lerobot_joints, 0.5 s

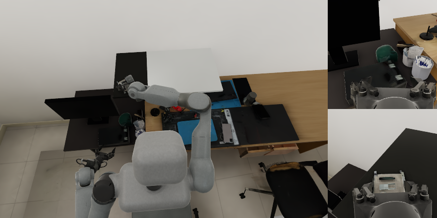R joints 49 81 -78 78 135 -22 37, 675 190 353, 67 41 -62, 53 -85 0, 75. L joints 117 -69 -71 -136 -23 32 33, 293 325 129, 78 -24 -58, -29 -96 0, 89. Camera -88 -42 1328, 48 -3 -88, -7 -100 -1
{"right_j1.pos": 48.7, "right_j2.pos": 81.4, "right_j3.pos": -78.4, "right_j4.pos": 77.7, "right_j5.pos": 135.1, "right_j6.pos": -22.2, "right_j7.pos": 36.7, "right_grip.pos": 84, "left_j1.pos": 116.9, "left_j2.pos": -68.8, "left_j3.pos": -71.3, "left_j4.pos": -135.8, "left_j5.pos": -22.6, "left_j6.pos": 32.3, "left_j7.pos": 32.6, "left_grip.pos": 100}

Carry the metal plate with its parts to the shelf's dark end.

{"right_j1.pos": 48.0, "right_j2.pos": 81.4, "right_j3.pos": -78.7, "right_j4.pos": 78.0, "right_j5.pos": 134.5, "right_j6.pos": -21.4, "right_j7.pos": 36.6, "right_grip.pos": 67, "left_j1.pos": 116.9, "left_j2.pos": -68.8, "left_j3.pos": -71.3, "left_j4.pos": -135.8, "left_j5.pos": -22.6, "left_j6.pos": 32.3, "left_j7.pos": 32.6, "left_grip.pos": 100}
